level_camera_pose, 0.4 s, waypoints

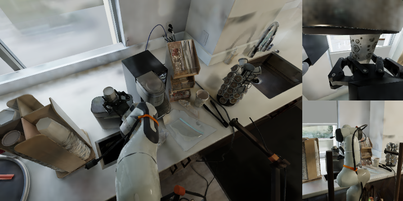R -230 658 501, -68 -6 73, -74 0 -68, 72. Camera 958, 0 82 57, 100 0 0
R443665375432494573426500432072

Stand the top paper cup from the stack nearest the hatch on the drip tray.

R443669375433494574426500432073
